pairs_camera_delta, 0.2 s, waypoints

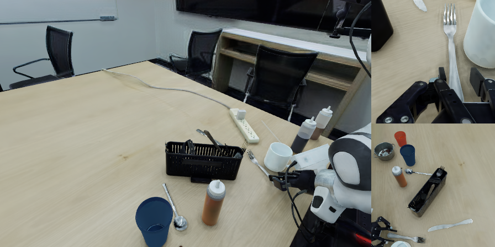R 322 188 661, -33 12 94, 92 -18 34, 38. Camera 546, 5 -82 -58

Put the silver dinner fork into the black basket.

position x=-5 y=+16 z=+13 rotation rx=+0.0 ry=-0.2 rz=-0.2 grip=+1
